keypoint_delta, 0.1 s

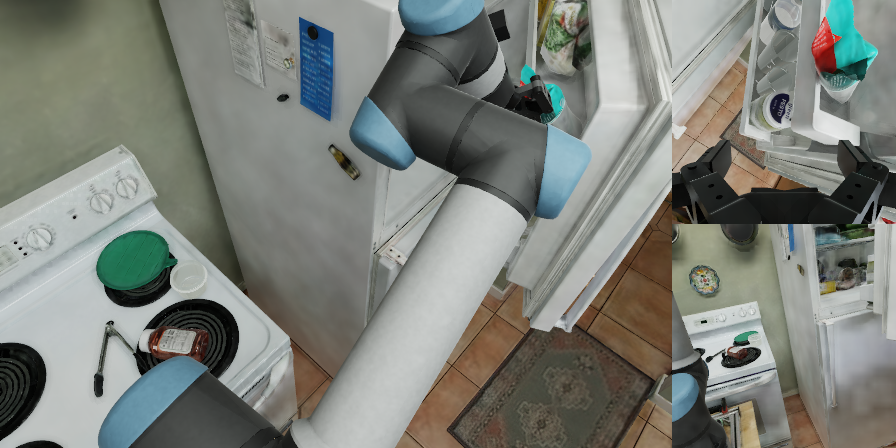R 246 439 532, 51 81 29, 86 -49 -16, 85. Camera 1065, 0 78 63, 100 -1 0

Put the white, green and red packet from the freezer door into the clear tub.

R524449527512496507502474541
